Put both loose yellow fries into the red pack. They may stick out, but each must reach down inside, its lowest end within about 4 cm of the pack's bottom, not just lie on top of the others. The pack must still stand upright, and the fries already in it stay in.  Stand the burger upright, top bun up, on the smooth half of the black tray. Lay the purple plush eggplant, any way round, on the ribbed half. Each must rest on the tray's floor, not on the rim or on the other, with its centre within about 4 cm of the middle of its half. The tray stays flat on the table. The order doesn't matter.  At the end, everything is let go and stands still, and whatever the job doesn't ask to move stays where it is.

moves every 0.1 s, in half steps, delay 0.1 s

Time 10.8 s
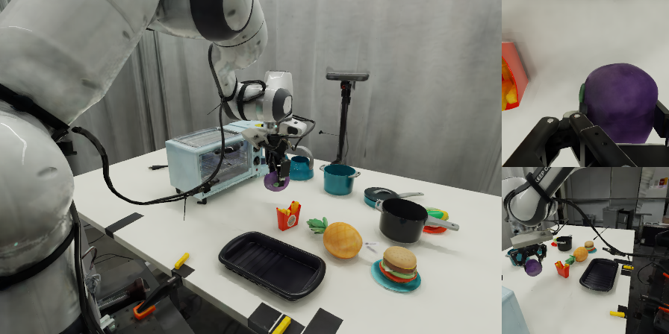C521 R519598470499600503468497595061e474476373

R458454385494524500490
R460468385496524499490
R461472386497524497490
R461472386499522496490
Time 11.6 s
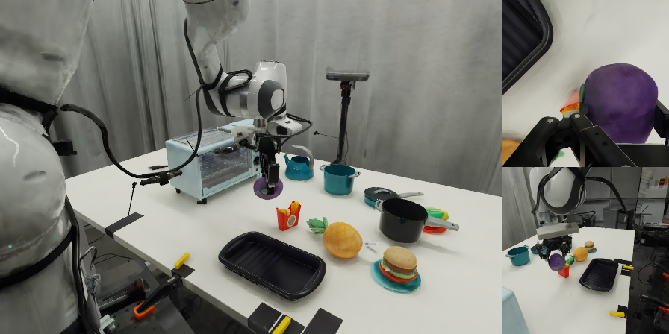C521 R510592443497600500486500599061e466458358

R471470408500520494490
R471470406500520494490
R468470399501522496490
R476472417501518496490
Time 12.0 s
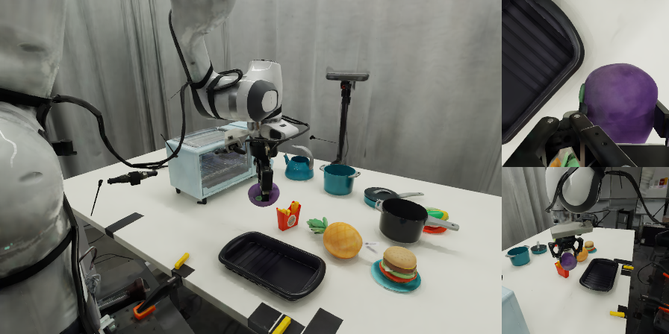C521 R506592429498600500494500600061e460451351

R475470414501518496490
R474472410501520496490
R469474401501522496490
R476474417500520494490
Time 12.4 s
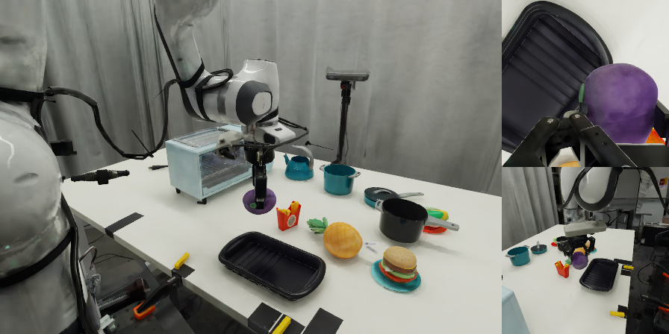C521 R503591420497600500500500600061e455448346

R474490418500518494490
R475506420500518494490
R479510435501516496490
R485532450501514496490
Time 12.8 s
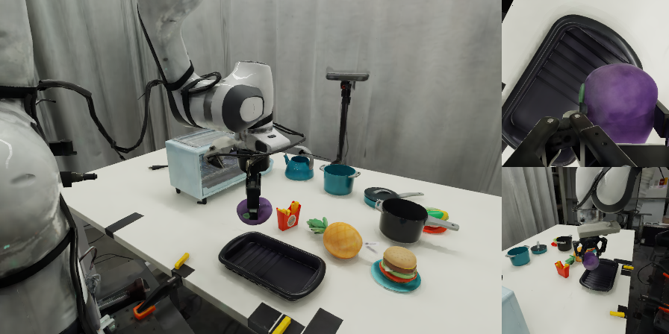C521 R499592409498600500506500600061e451445342

R492550467501512496490
R496564478499510496490
R500552485499506498490
R503554495
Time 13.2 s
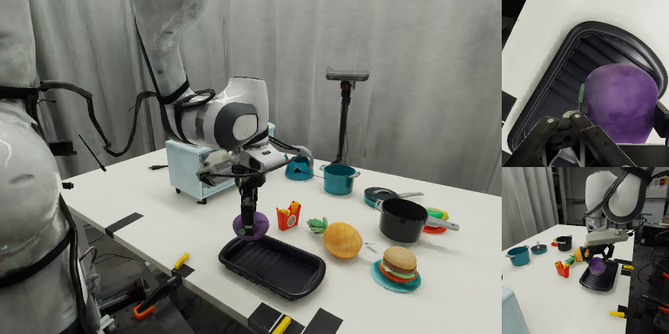C521 R497599403499600500510500599061e453446343

R506548500
R507544502
R507540504
R507532508
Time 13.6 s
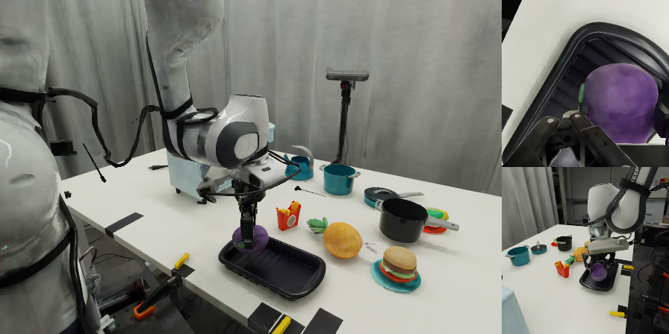C521 R497607402498600501511500599061e459449347

R507526510
R508520512
R507518510
R507518510
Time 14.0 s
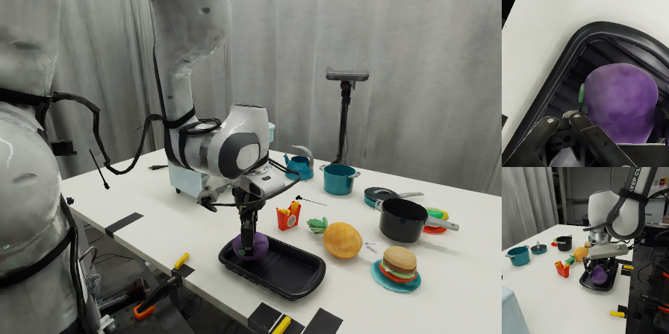C521 R497612401498600501511500599061e462452350

R507518510
R507514510
R507508508
R507502508
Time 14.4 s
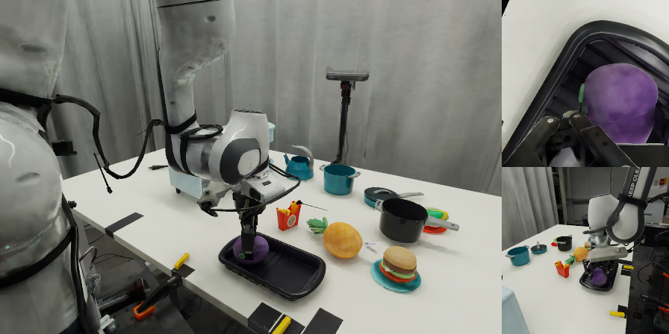C521 R497614402498600501511500599061e464453352

R507498508
R507496508
R507496508499504496521
R504498507499504496521
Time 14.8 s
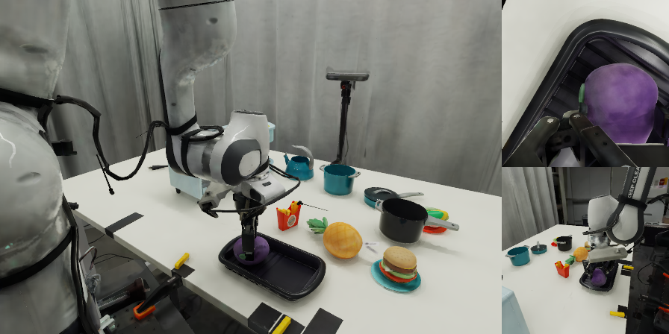C521 R497615402498600501511500599061e464453352

R502498506499502498521
R501500502499502498514
R500500500500500500505
hold
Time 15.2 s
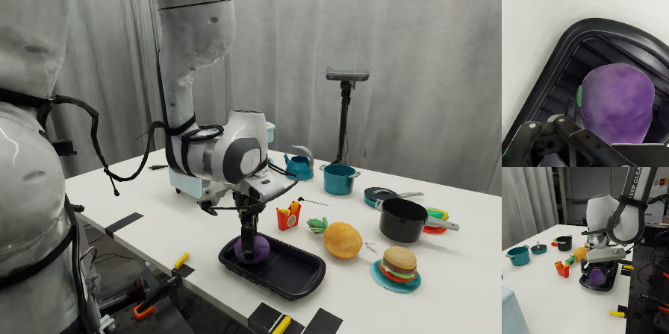C521 R498614403500600500512500599082e464453353

hold
hold
hold
hold
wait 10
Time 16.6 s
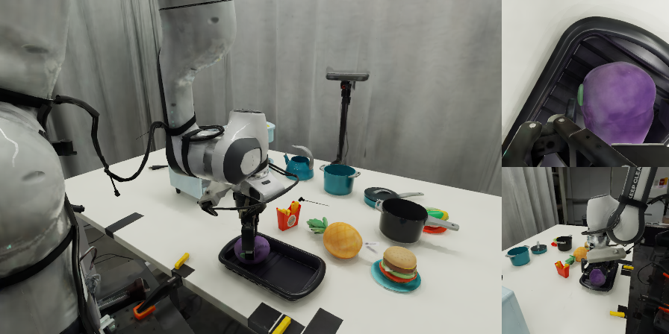C521 R498614403500600500512500599082e464454353

hold
hold
R500494500
R500486500
R502468499498500501507
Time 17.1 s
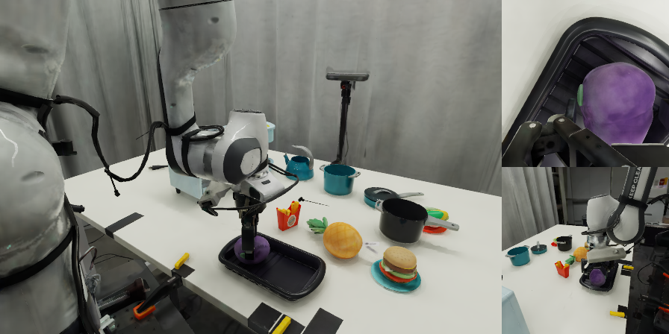C521 R498614403500600500512500599082e464453352

R506448498498498501507
R529428492498492501506
R550412485498486501500
R570418477498482499500
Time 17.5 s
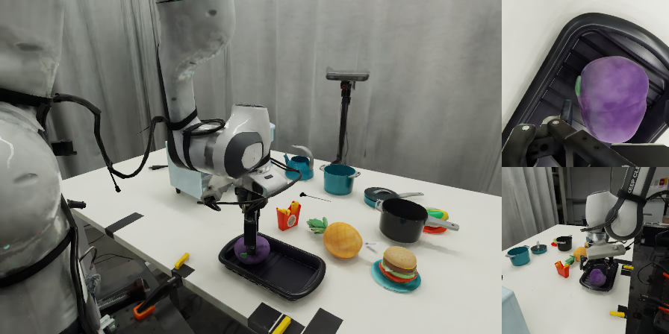C521 R500610403499600501509499600089e463452350

R582430474498480499500
R582446474498480501500
R581460478499480502500
R582466482499480502500
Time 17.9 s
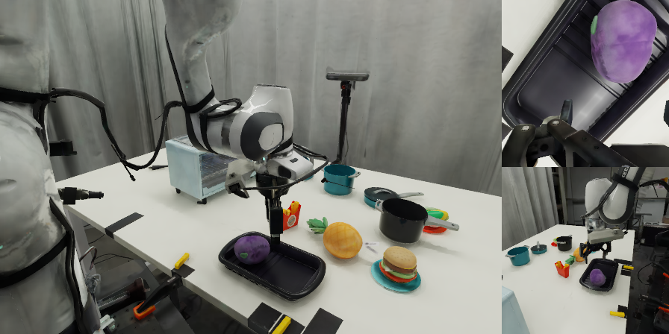C521 R515601399501600500496500600089e461449343

R585468484499480502500
R560478491499486504500
R562482492499486504500
R566484491497484505500
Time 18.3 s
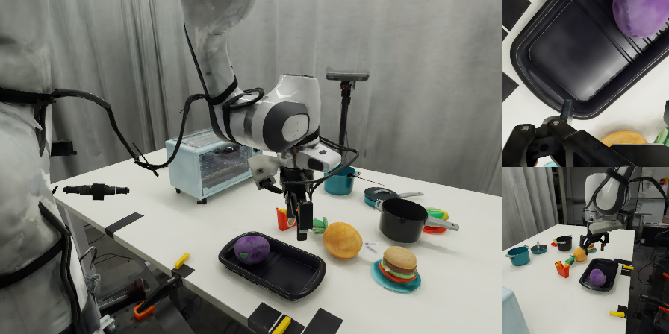C521 R525597396502600501488500599089e463449341

R578482490497480505500
R565486494499486504500
R569486492499486504500
R572486491499484504500
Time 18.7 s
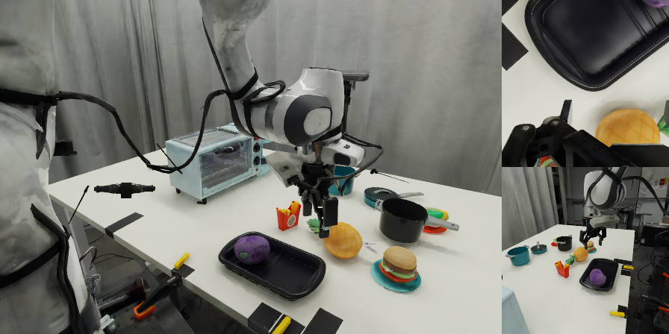C521 R536594394502600500479500598089e466450340

R583484491499482504500
R571486492499486504500
R575486493499484504500
R577484492499482504500
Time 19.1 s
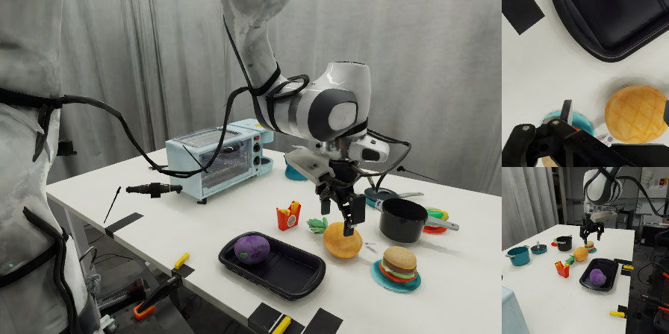C521 R547592391502600500470500595089e471452339

R585482492499480504500
R565486496499486504500
R569486494499486504500
R574486495499484504500
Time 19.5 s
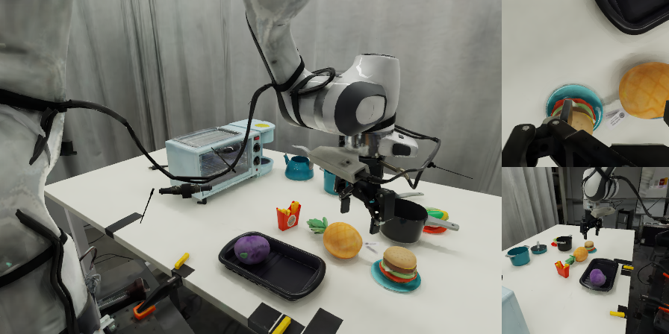C521 R558589389502600500462500592089e475454339

R586484494499482504500
R568488497499486504500
R570500496499484504500
R566510497499480504500
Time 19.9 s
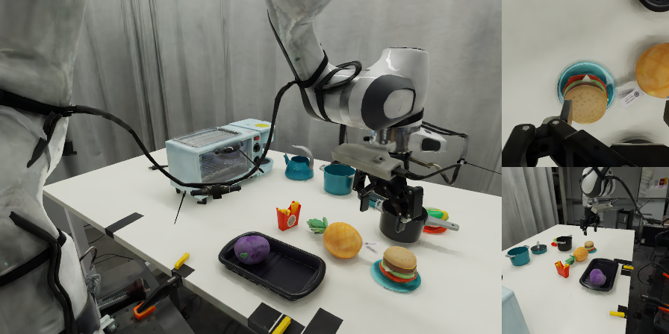C521 R569587387502600500454500589089e480458338

R562514499499480504500
R550524500499482504500
R536530502497484505500
R524532505497486503500
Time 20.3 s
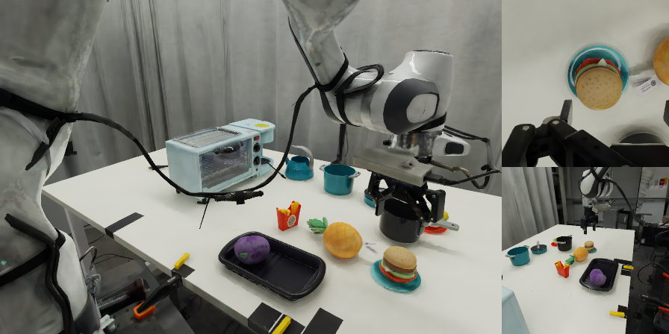C521 R578590385501600501445500583089e486462338

R517530508497488503500
R514524506496490501500
R512514505498494501500
R510512505498494501500
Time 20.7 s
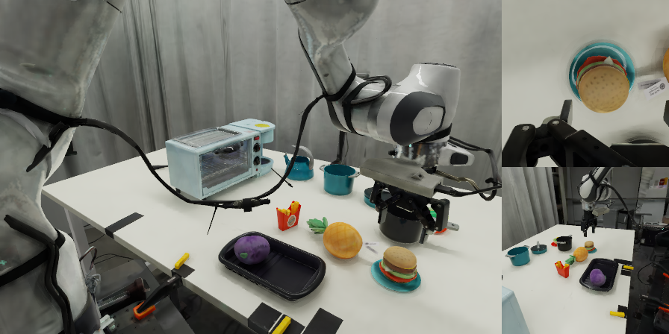C521 R579594385499600501441499581089e489466339

R509512504
R508514506498494499500
R506516507498494499500
R506512507
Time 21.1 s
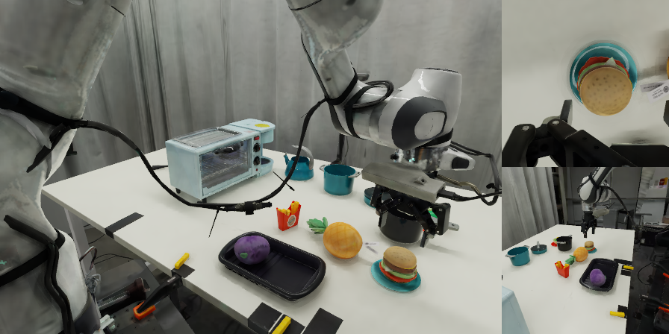C521 R580596385499600501440499580089e490467339

R509506508
R509502508
R509498508
R509498508
